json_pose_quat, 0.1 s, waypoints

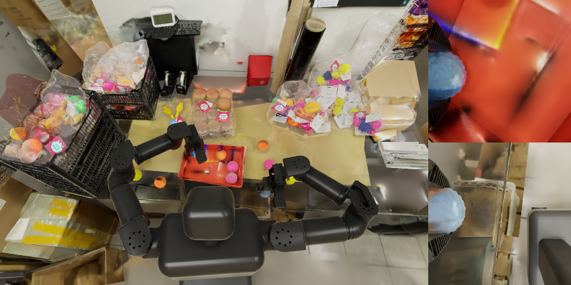R 252 -284 29, 1 9 -100, 0 100 9, 48. L 499 73 36, 12 4 -99, -34 94 0, 60. Camera -96 -15 1198, 49 -2 -87, -6 -100 -1
{"right": {"position": [0.252, -0.284, 0.029], "rotation": [0.004, -0.001, 0.999, 0.044], "gripper": 0.048}, "left": {"position": [0.499, 0.073, 0.036], "rotation": [0.062, -0.173, 0.983, 0.010], "gripper": 0.060}}

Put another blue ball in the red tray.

{"right": {"position": [0.252, -0.284, 0.049], "rotation": [0.005, -0.001, 0.999, 0.044], "gripper": 0.005}, "left": {"position": [0.499, 0.073, 0.056], "rotation": [0.059, -0.176, 0.983, 0.012], "gripper": 0.062}}
